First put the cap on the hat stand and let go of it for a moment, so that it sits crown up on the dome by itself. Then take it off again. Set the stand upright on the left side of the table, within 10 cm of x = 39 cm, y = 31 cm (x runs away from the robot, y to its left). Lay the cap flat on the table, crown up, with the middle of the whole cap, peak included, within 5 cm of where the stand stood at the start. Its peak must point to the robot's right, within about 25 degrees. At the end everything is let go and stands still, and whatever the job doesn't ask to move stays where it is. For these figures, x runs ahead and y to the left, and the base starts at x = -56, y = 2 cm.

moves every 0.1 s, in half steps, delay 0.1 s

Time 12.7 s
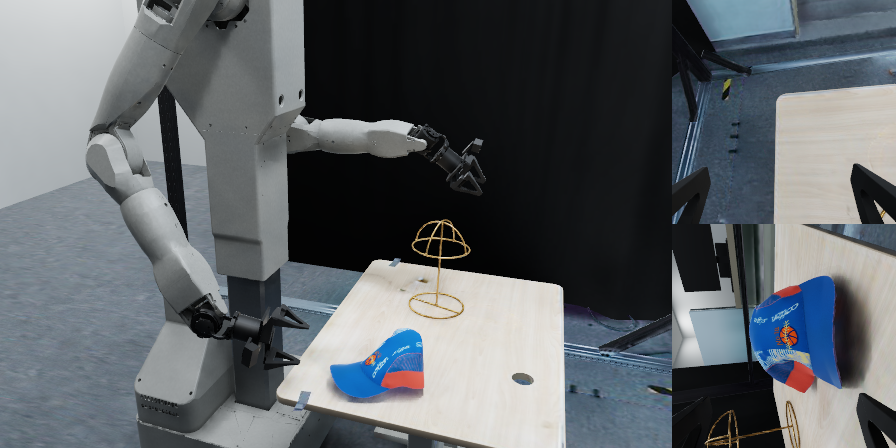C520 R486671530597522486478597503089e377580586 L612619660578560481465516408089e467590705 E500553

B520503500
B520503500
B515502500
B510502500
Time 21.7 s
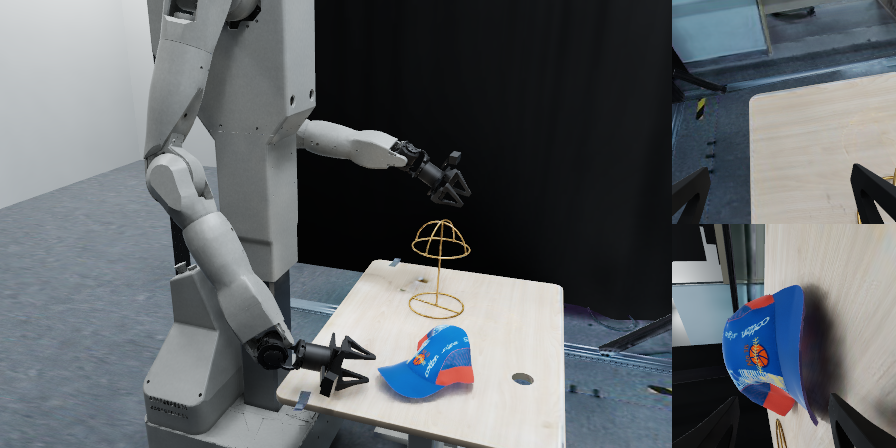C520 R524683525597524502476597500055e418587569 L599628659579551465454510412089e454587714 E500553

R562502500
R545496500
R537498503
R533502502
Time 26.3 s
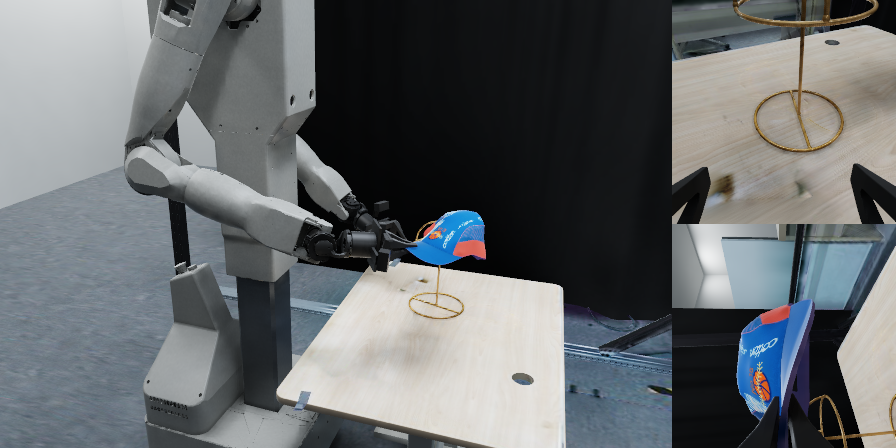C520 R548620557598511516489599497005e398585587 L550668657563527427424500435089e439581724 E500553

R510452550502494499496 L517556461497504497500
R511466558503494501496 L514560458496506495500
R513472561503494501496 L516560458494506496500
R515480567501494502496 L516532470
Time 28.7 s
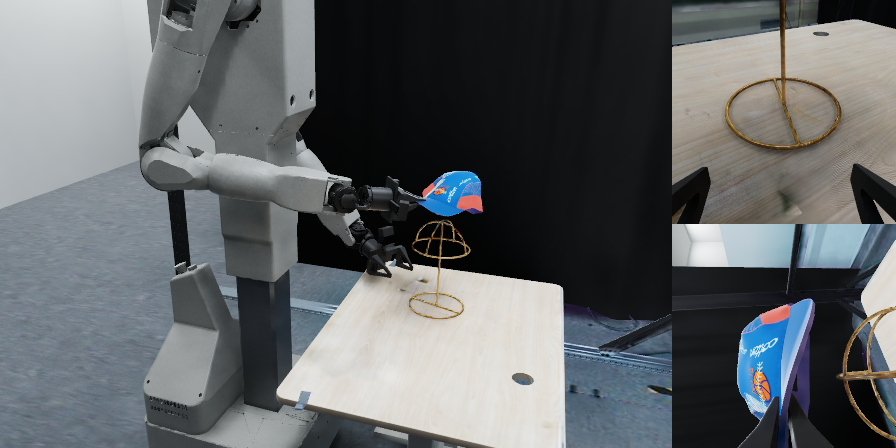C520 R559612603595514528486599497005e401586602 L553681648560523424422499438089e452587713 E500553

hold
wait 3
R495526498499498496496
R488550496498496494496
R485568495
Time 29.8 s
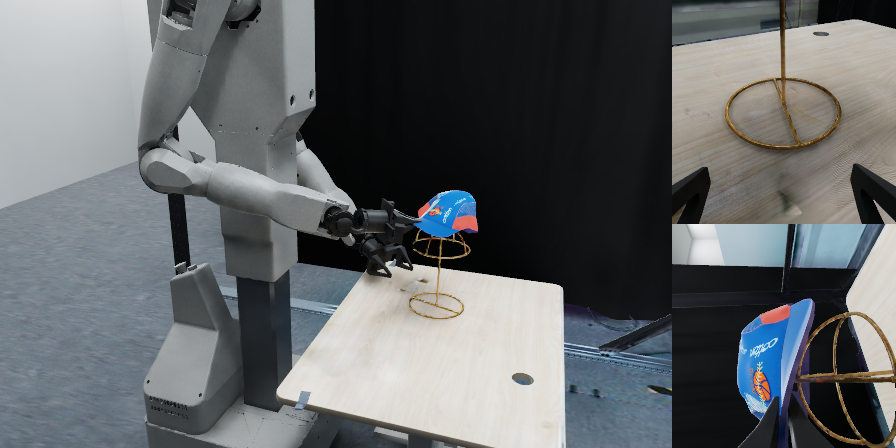C520 R557625601595512529488599497005e402587598 L553681648560523424422499438089e452587713 E500553

R500522504
R501518504
R500520504
R500520504
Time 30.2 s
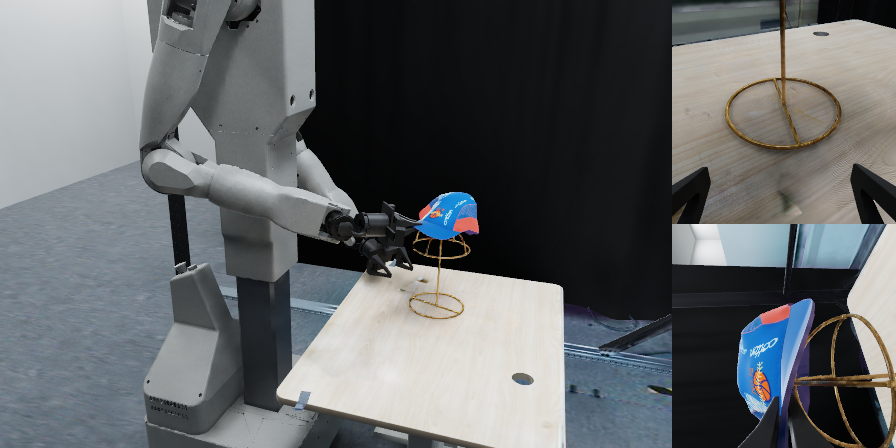C520 R557627601595511528490599497005e403587598 L553681648560523424422499438089e452587713 E500553

R499520503
R499522503
R497522503
R497520503499500503540
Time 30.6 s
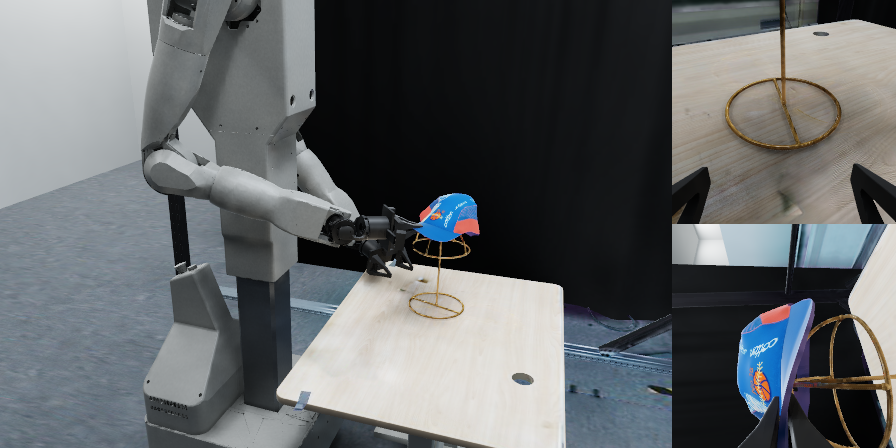C520 R558628601595509529491600498005e404587598 L553681648560523424422499438089e452587713 E500553

R496516501499500503540
R497510503499500503540
R497504503498500501540
R497504503498500501540
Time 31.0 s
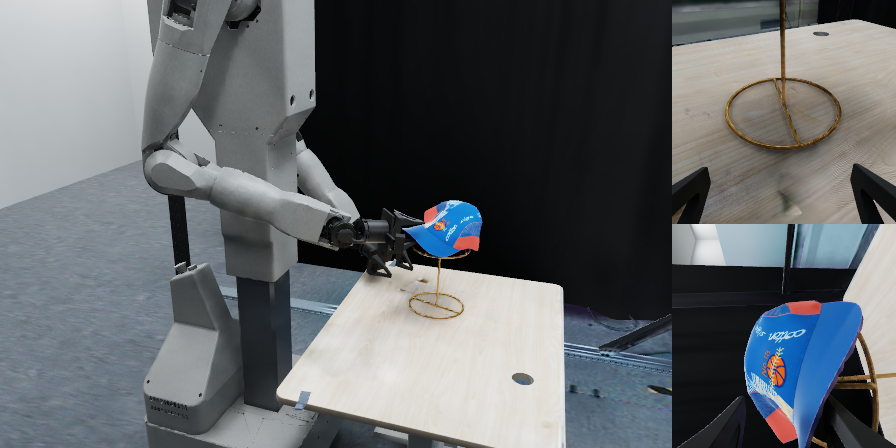C520 R557631601595511528490599497062e404587597 L553681648560523424422499438089e452587713 E500553

R497504503500500500528
R499502503500500500512
hold
hold
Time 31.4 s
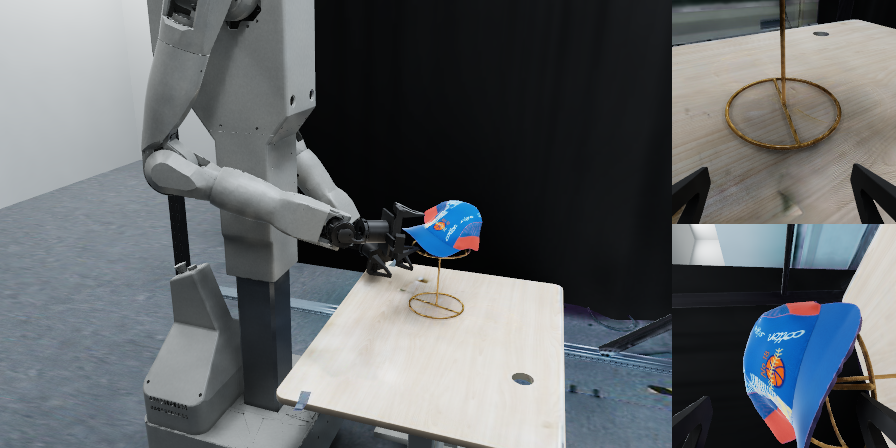C520 R557631601595511528490599496089e404587598 L553681648560523424422499438089e453587712 E500553

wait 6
R503502501503508503492 L515510477
R503504501509514507492 L532518454
R502504506509516507495 L542516441
R501506508511516507491 L551502431497500499490
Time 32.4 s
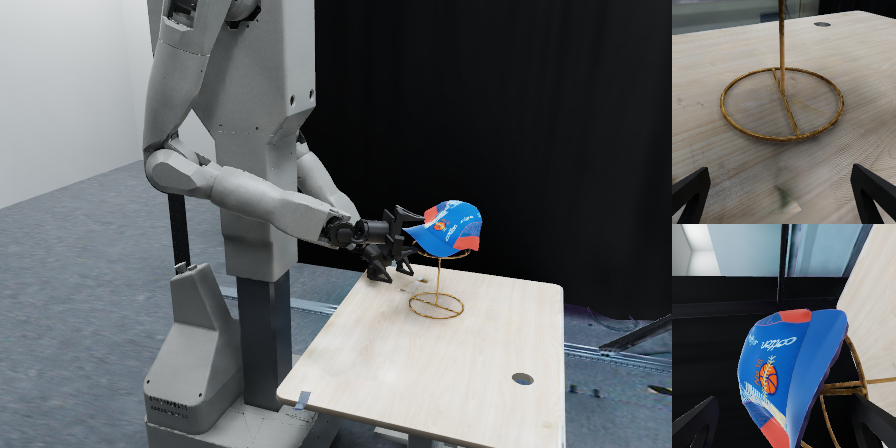C520 R558633600596514523486599499081e404587601 L554686645560525424422499438089e456588709 E500553

R503504503511518507491 L554500434499498498490
R504502500511516507495e499498520 L548502445499500498495
R502500499506508504492e494500485 L526502467500500500488e526504473
R500502500504508505492 L529500463500500500488
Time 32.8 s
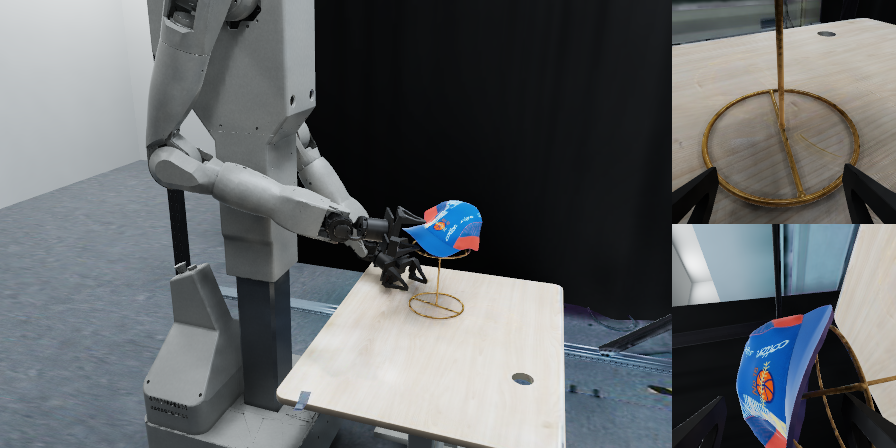C520 R558633603598517514482598509068e404586607 L564686633561523424422499437074e465590700 E500553

R499506492501508504500e495502482 L519502476500500500494e521502481
R502502493505512502500 L526502467
R501500504503504503500e498502484 L522496474e521502481
R503500497503508503500 L530496467
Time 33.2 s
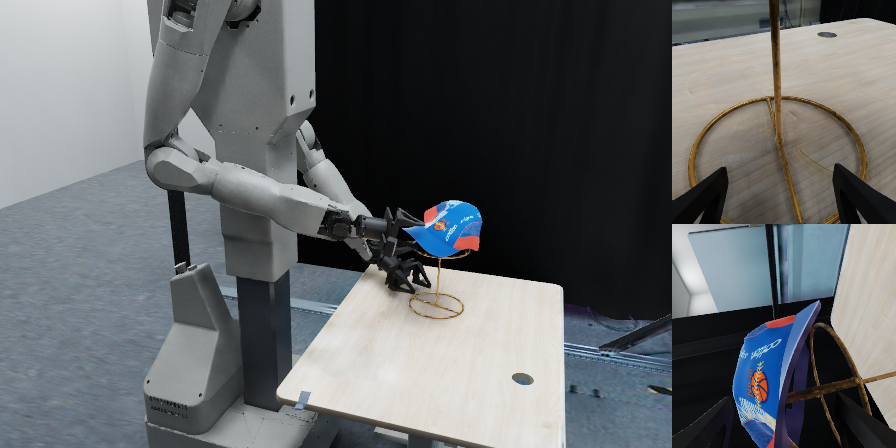C520 R558635602598519509480597511063e403586605 L566687629561523424422499437066e468591697 E500553

R502498495 L517498478
R502500499503502501491e498502479 L510498488500500500487e510500492
R503500501503504503491e500502483 L513498482500500500487
R502500499501502502495e501504474 L510502488500500500493e513500489
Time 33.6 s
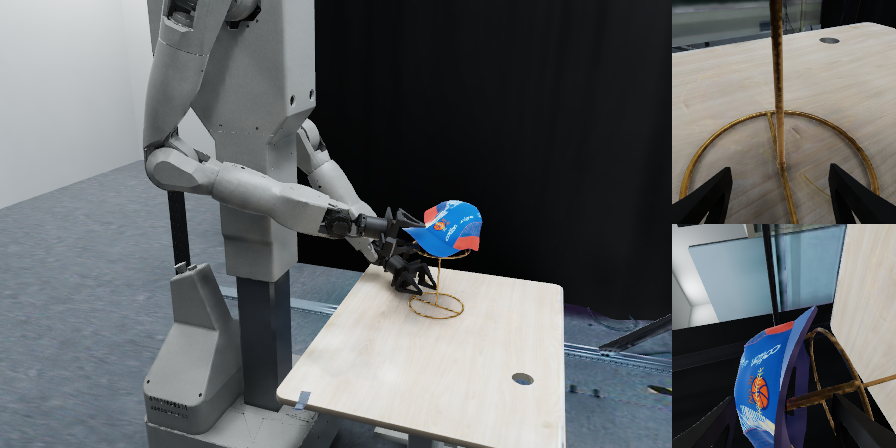C520 R558635603598521506479597514056e403586604 L570686626561523424422499437057e472591694 E500553

R503500490503506501500 L516500479
R503500492503506501500 L520498475
Re501502487 L518494480e517500487
L516494481
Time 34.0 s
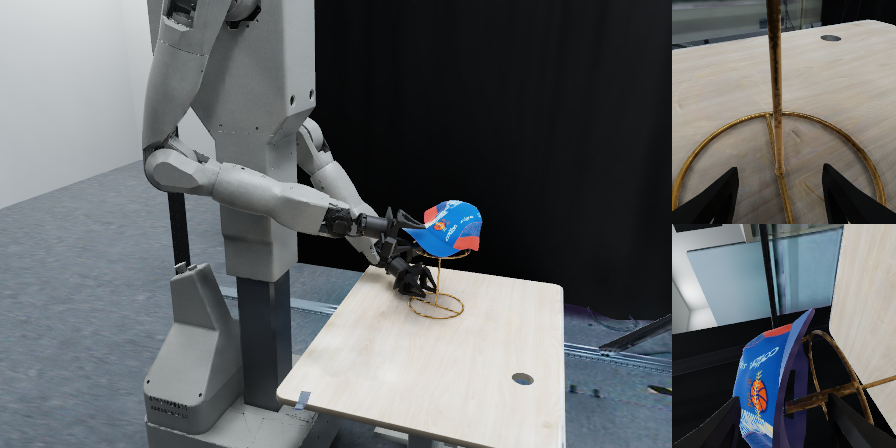C520 R558635601598522503478596515053e403587602 L572687623561523424422499437053e474590691 E500553

R501500504503502501500 L512498487
Re499502487 L509500490e509500495
R501502497503504503500 L508498488
R501502497501504504500 L512498487
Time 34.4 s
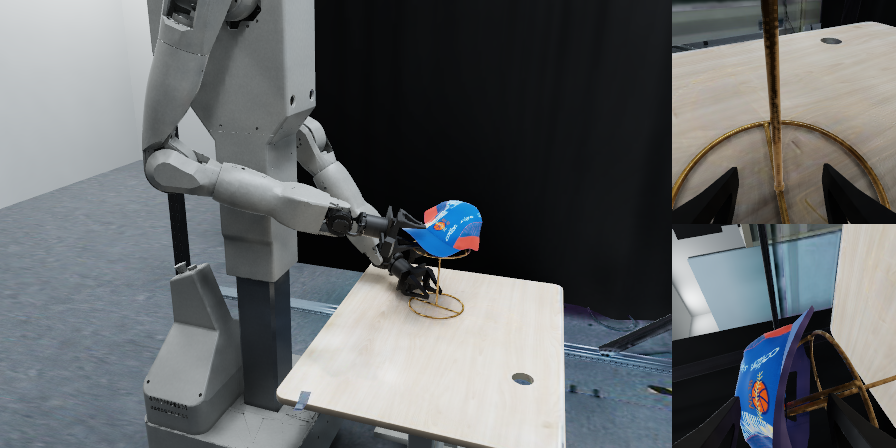C520 R559635601597523501478596517053e403587600 L573687620560523424422499438053e477590690 E500553

Re501502485 L512498491e508500493
R501500504502504499500 L510496488
R501500504503504501500 L510496486
R499504496 L510498488
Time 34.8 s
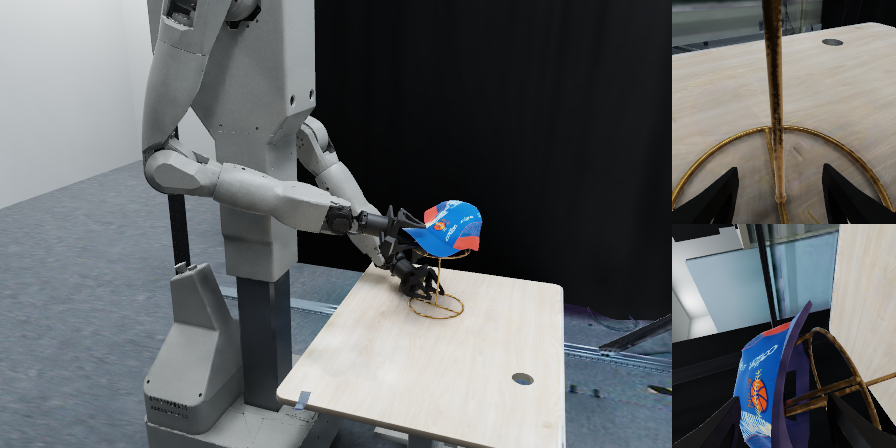C520 R559635602597523500477596518053e403587599 L575687619561523424422499437053e478590688 E500553

R499502498503502501460 L507496491500500500460
R500500504502500499460 L504496494500500500460
R501500502500502500461 L501500497500500500461
R501502502500502500482 L501500497500500500481
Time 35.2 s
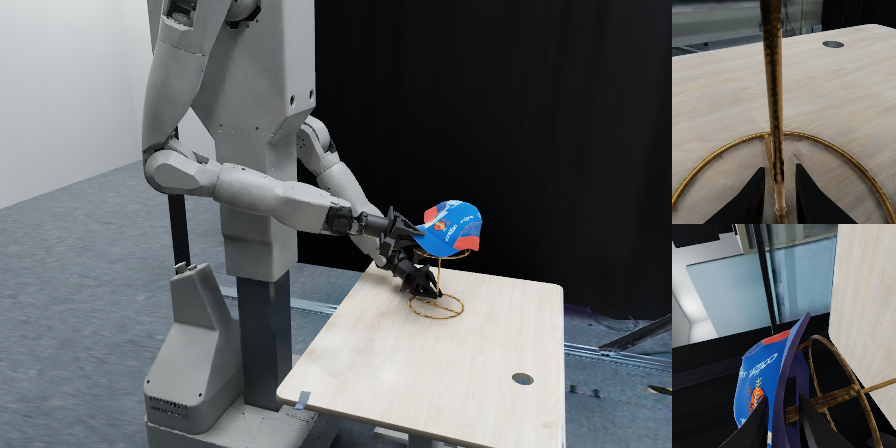C520 R559635601597524499477596519012e403587599 L576686618561523424422499437013e479590688 E500553

R499502503500500500495 L501500497500500500494
R499500503500500500495 L499500498500500500494
R501500502500500500495 L501500497500500500494
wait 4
R500470500
R500440500
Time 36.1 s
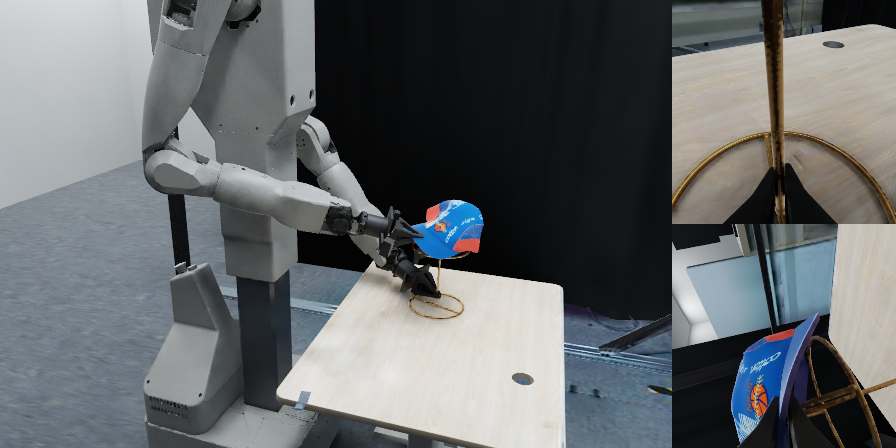C520 R559635601597525498476595519006e402587599 L576686618561523424422499437006e479590687 E500553

R502430499
R499432498 L500498500
R498434494
R496444495 L497500503
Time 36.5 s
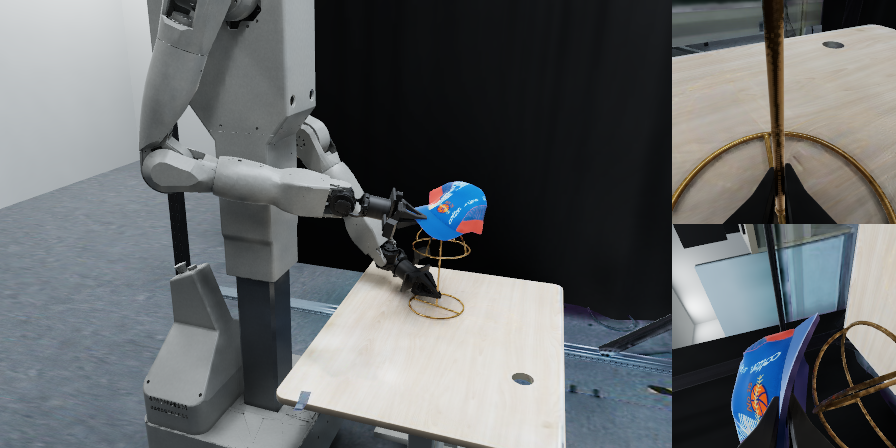C520 R560621602597525499476595520006e401586599 L576686618561523424422499437006e479590688 E500553

R502438493499496496495 L499492509
R505442490495492498495 L501484515500498500494
R510456477489484494495 L503480542499490498494
R516472470486476490495 L504480567499484498494
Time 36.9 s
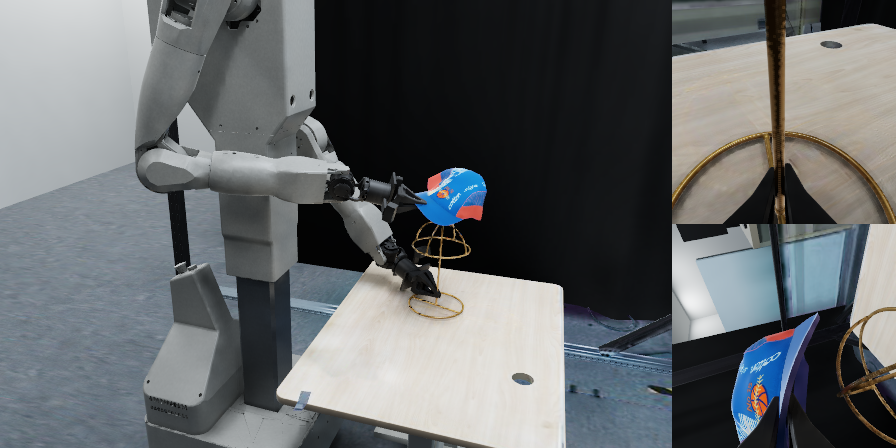C520 R560612602597524502476596517006e399586596 L575685618561524424422499437006e477590689 E500553

R521486464486474490495 L507488587499480498494
R520492458484476491495 L508496593499480498494
R518498468486480492495 L506498577499484498494
R516506475489482494495 L508490572499484498494
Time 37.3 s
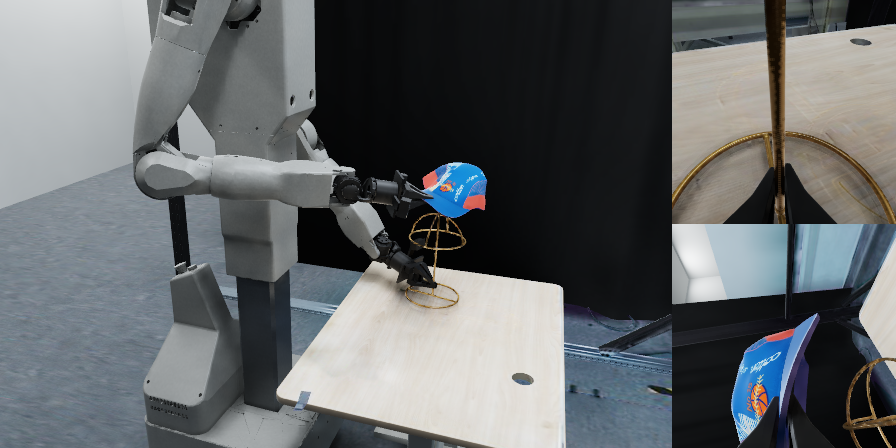C520 R563608596597518519481598503006e403587581 L575685634570525433431499427006e469591696 E500553

R515512477489482494495 L513486572499484496494
R515514477489482494495 L512488577499482496494
R514530480489482494495 L507494581499482498494
R513548482490482495495 L509492584499482498494
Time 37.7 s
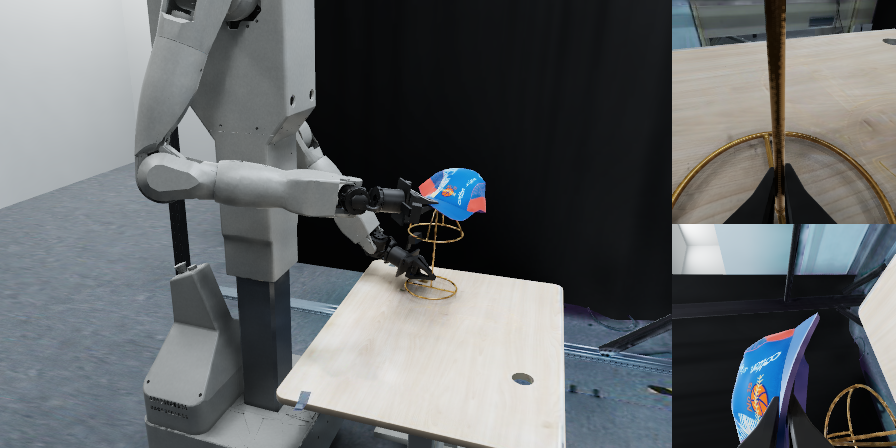C520 R566611593594514530487599495006e407586573 L577684647577525442440499420006e465590700 E500553

R510554488490486497495 L509494574499484496494
R511558489490488497495 L508498559499486496494
R510566494492486495495 L510498548499488496494
R511570496492486495495 L509496541499490496494
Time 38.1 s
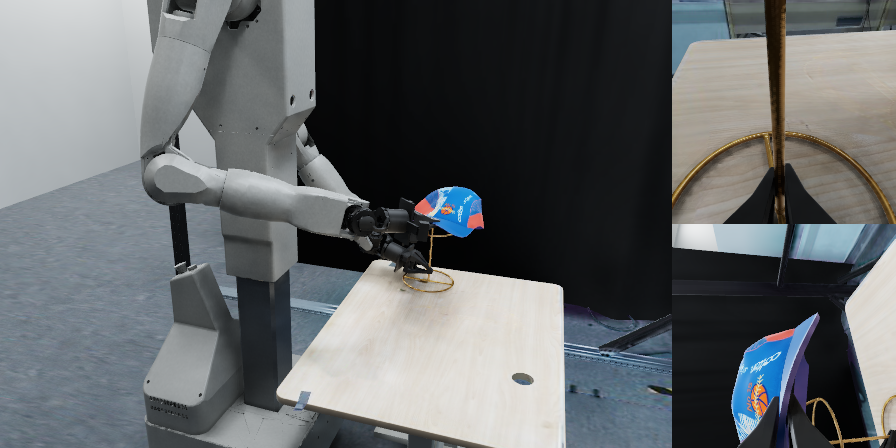C520 R567623593592515537489599489006e412586568 L577685657582525449447499415006e462590703 E500553

R514568491492488497495 L508502531499494498494
R512572487490488497495 L506508521
R512570491492486497495 L508508514
R514570491492488497495 L511504511
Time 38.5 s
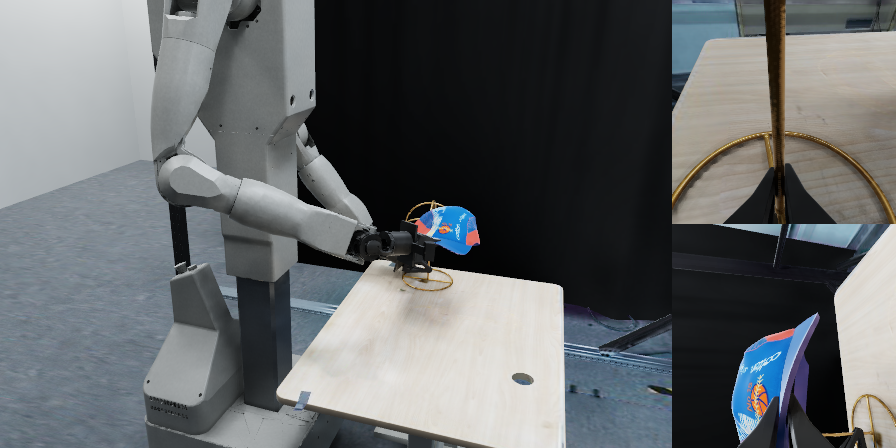C520 R568639593587514547494598481006e421587565 L577686661584523451450499414006e463590703 E500553

R514570492492490497495 L510500509
R515568494494492496495e556504511 L505500509
R514566503497494497495e555506522 L504500509
R514568508 L504500509
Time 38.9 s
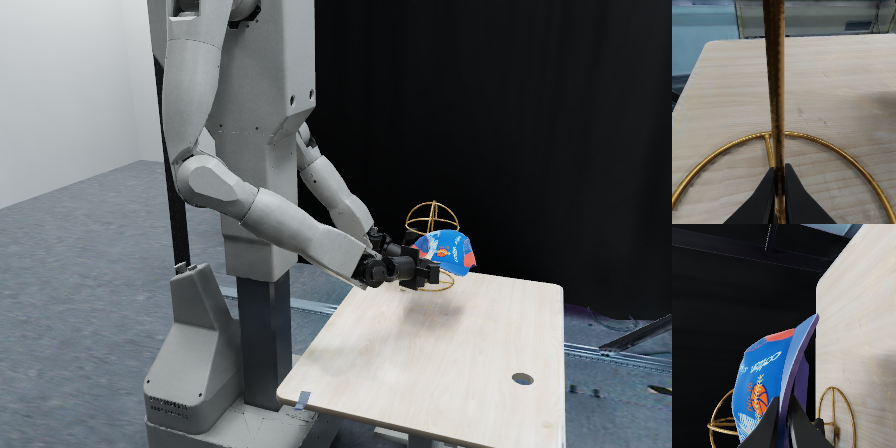C520 R569654592584515552497597476006e431587565 L578686661584523451450499414006e464590702 E500553

R512562510 L504500511
R513558506 L504500509
R512550504 L504500509
R512542504 L503500507
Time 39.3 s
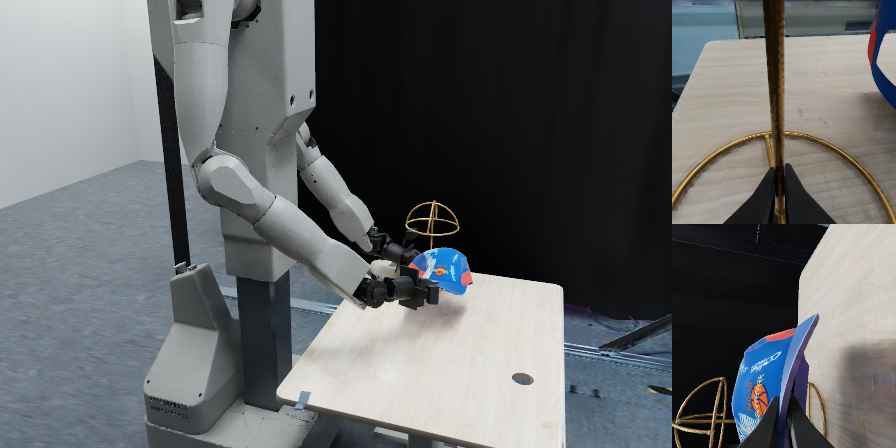C520 R569667594584515552497597477006e440588569 L578686661584523451450499414006e464590702 E500553

R512532504 L502500506
R511520502
R508516499
R508514499
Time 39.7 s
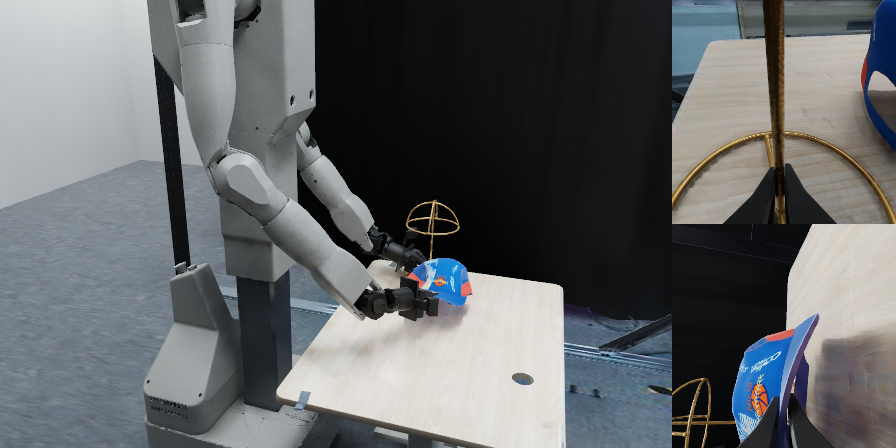C520 R569673594584516552496597477006e447588572 L578686662584523451450499413006e464590703 E500553

R509512501
R506512500
R504510500
R506512500
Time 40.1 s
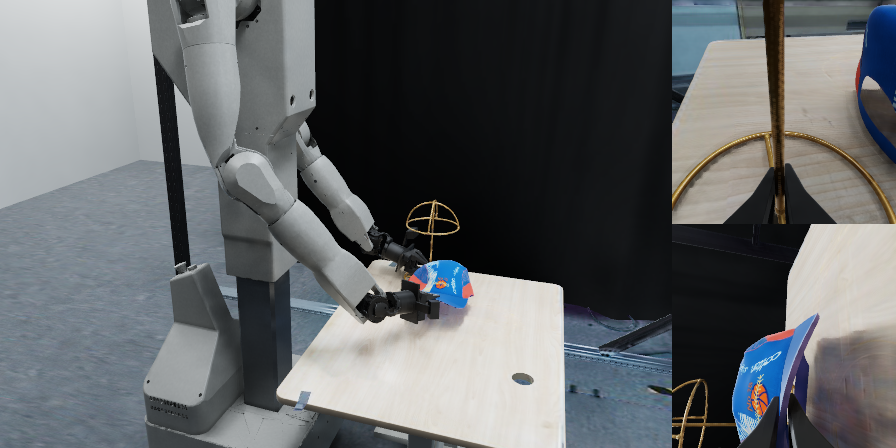C520 R570675595584515552497597477006e451587574 L578686662584523451450499413006e464590703 E500553

R506510500
R509506501
R506502500
R504500499
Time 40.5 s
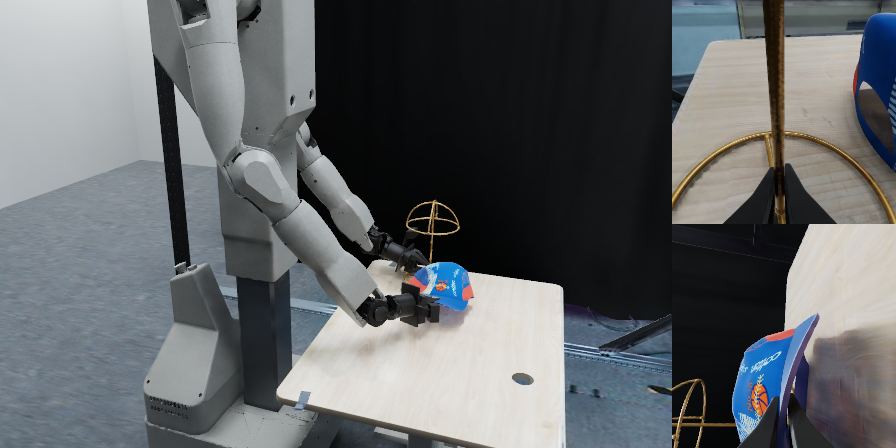C520 R570677595584514552498598478006e455586575 L578686662584523451450499413006e464590703 E500553

hold
hold
hold
R499510496502500506540 L500500500500498500540
R499516496504502511540 L500500500500498500540
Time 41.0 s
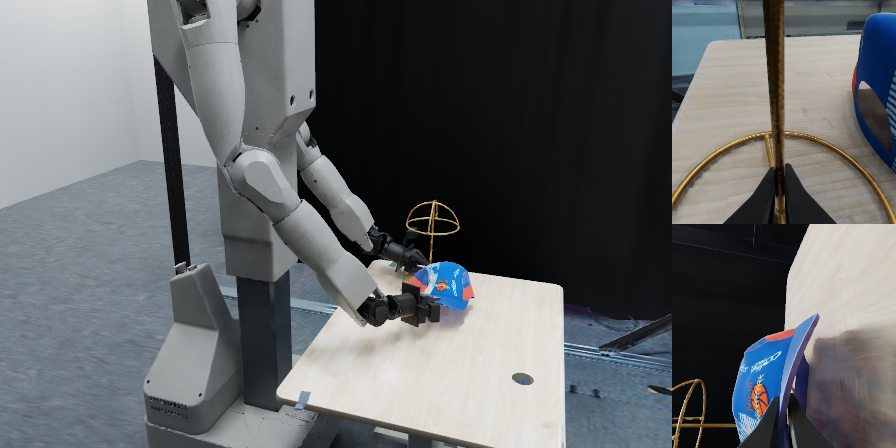C520 R571677595584514552497597478010e455586576 L578686662584523452450499413010e464590703 E500553

R497518497507502512540 L497500499500500500540
R496516500511502511522 L493500494500502500540
R496518500511502513508 L474500506500502500540
R499516498509504514500 L456498519500502500529
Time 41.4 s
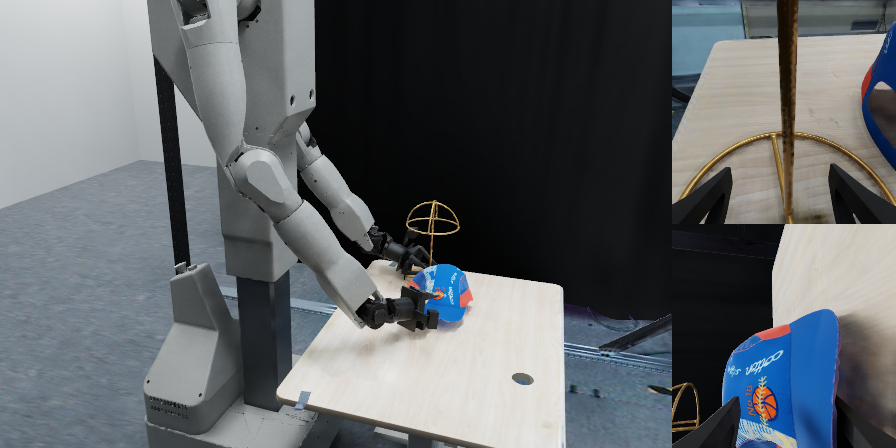C520 R569682595583520552487598483055e456586576 L579685663585523453451500413078e462590704 E500553

R496512495508504510500 L431502533500500500512
R488508492507502508500 L420506543
R487508494507500506500 L437506537
R468502478 L446486531
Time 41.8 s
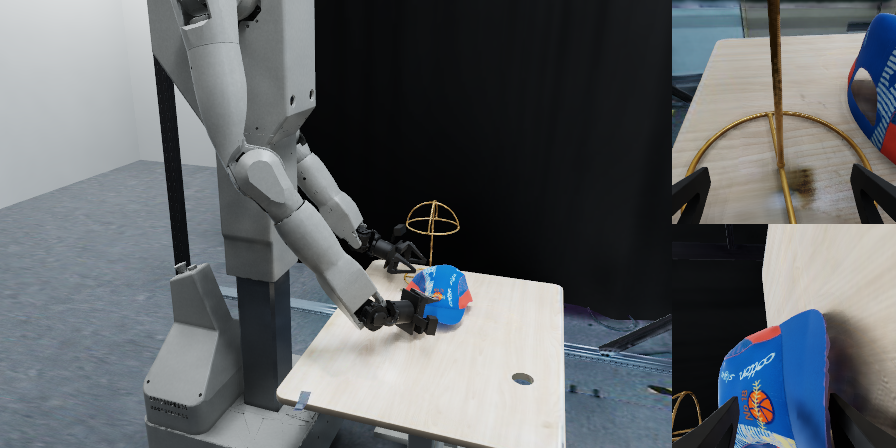C520 R568684594582523552481597486055e455586576 L565686669585524452451500413089e453588708 E500553

R447500467 L451464529
R436492460501502502510 L461440526
R441488463500502504510 L460442524
R447482473501500502506 L465446520
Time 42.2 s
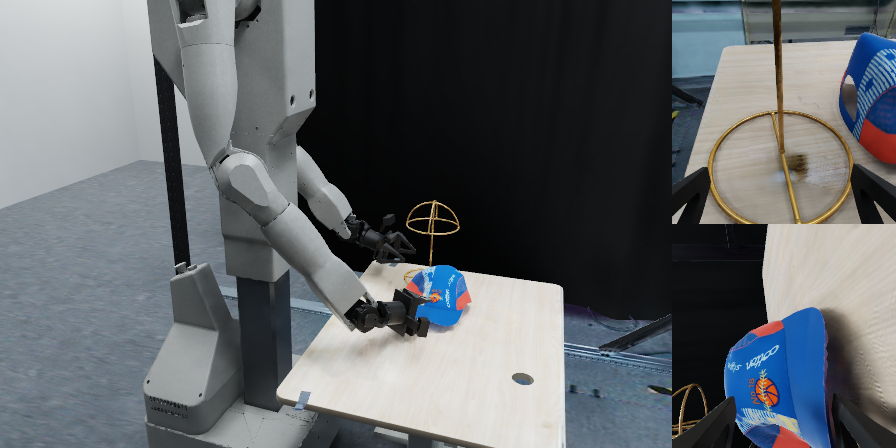C520 R560682588583524551480597487064e445588572 L559676673585523452451500413089e442585714 E500553

R471484485 L479464512
R483478489502500499526 L491486505
R491466493502500499526
R489462493501500497515
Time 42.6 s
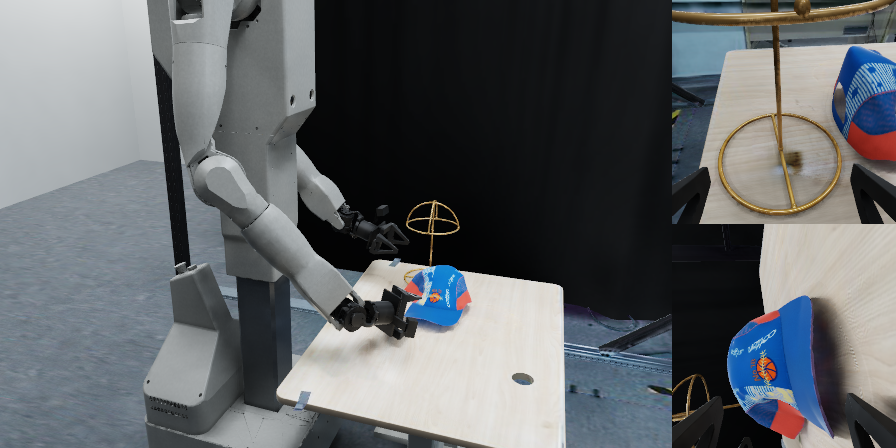C520 R557677587583523551481597488088e435588568 L556672674585523452451500413089e435582718 E500553

R481478490
R481488490
R485488493
R487486494
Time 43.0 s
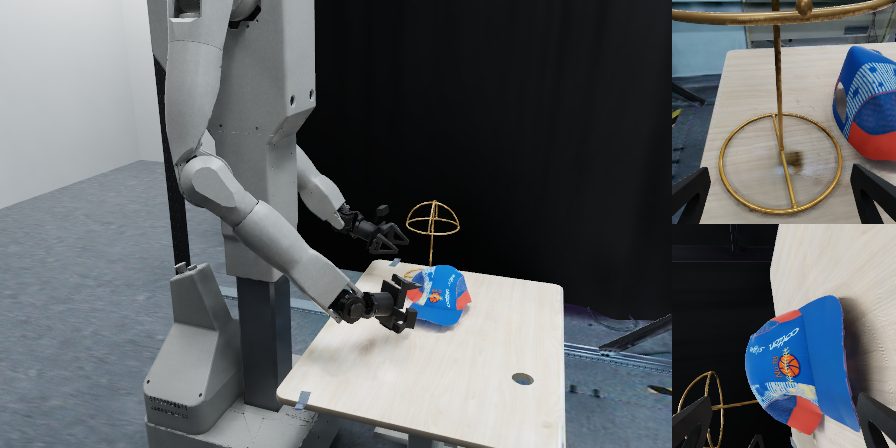C520 R554674585583524551480597487089e430588566 L556672674585523452451500413089e435582718 E500553

R494482496
R493484494
R492488495
R492494497
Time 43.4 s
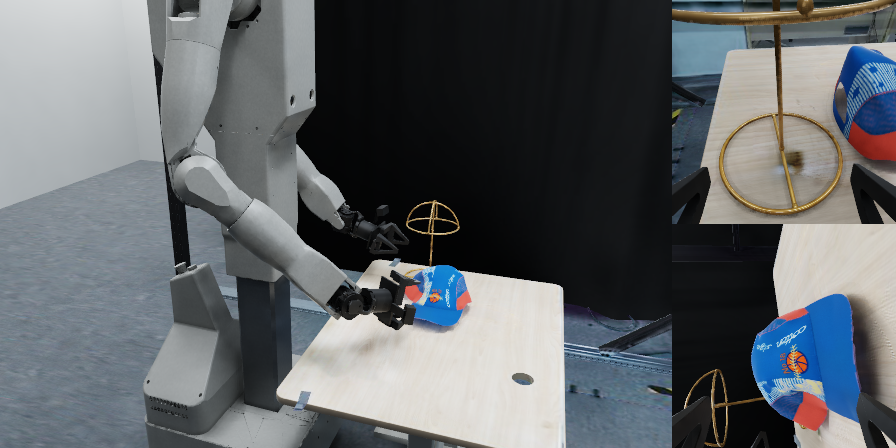C520 R553670585583523551481597487089e426587565 L556672674585523452451500413089e435582718 E500553

R493500498
R497500497
hold
hold
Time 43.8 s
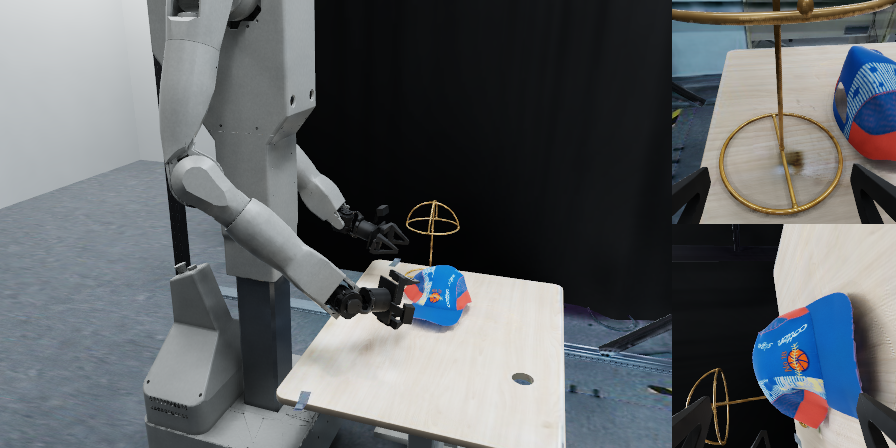C520 R553670585583523551481597487089e425587565 L556672674585523452451500413089e435582718 E500553

hold
hold
hold
hold
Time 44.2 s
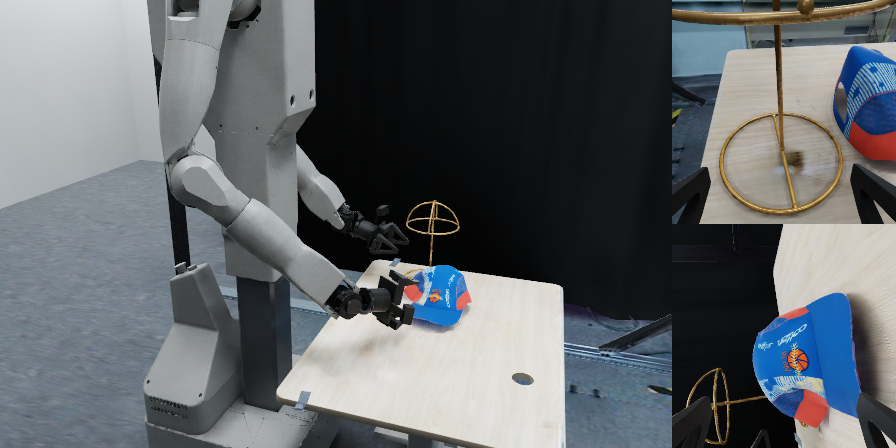C520 R553670584583523551480597487089e425587565 L556672674585523452451500413089e435582718 E500553

hold
hold
hold
hold
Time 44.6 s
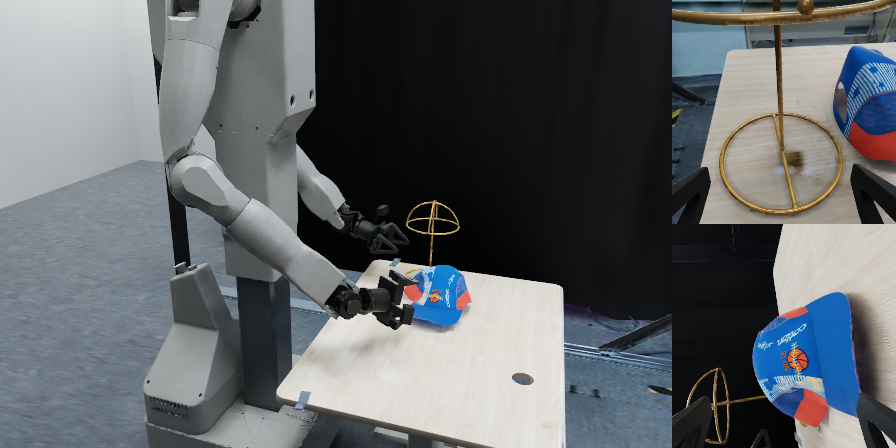C520 R553670584583523551480597487089e425587565 L556672674585523452451500413089e435582718 E500553

hold
hold
hold
hold
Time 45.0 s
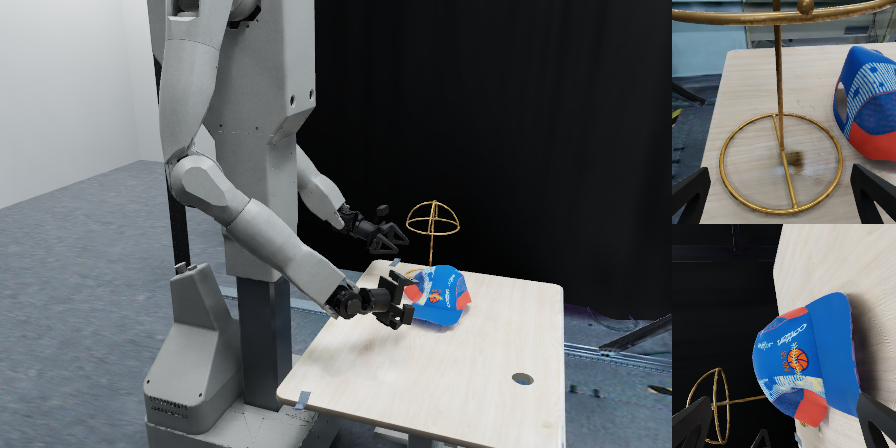C520 R553670584583523551480597487089e425587565 L556672674585523452451500413089e435582718 E500553

hold
hold
hold
hold
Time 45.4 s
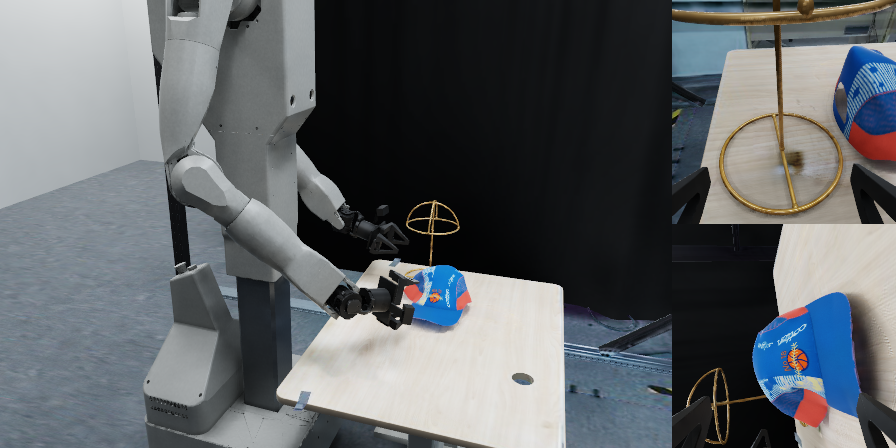C520 R553670584583523551480597487089e425587565 L556672674585523452451500413089e435582718 E500553

done
